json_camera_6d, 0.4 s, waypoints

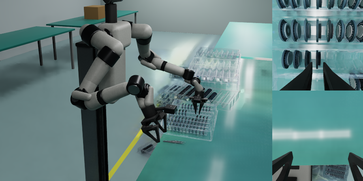R 101 181 1255, 43 89 15, -37 32 -87, 89. L 375 134 1876, -7 99 11, -95 -10 30, 17. Base. Camera 830, 0 -94 -34
{"right": {"position": [0.101, 0.181, 1.255], "rotation": [0.824, -0.317, -0.470, -0.373, 0.320, -0.871], "gripper": 0.089}, "left": {"position": [0.375, 0.134, 1.876], "rotation": [-0.306, 0.086, -0.948, -0.949, -0.103, 0.297], "gripper": 0.017}, "base": [0.000, 0.000, 0.000]}

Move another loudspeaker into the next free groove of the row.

{"right": {"position": [0.101, 0.181, 1.254], "rotation": [0.822, -0.324, -0.468, -0.371, 0.319, -0.872], "gripper": 0.089}, "left": {"position": [0.371, 0.152, 1.885], "rotation": [-0.306, 0.086, -0.948, -0.949, -0.103, 0.297], "gripper": 0.005}, "base": [0.000, 0.000, 0.000]}
